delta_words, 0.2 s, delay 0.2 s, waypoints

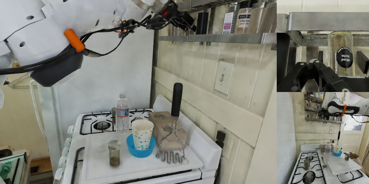R 234 -43 778, 82 52 24, -28 0 96, 60. Camera 513, 1 32 95, 100 -3 0

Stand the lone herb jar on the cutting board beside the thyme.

R left 1 up 1 tipaway 0 close 40
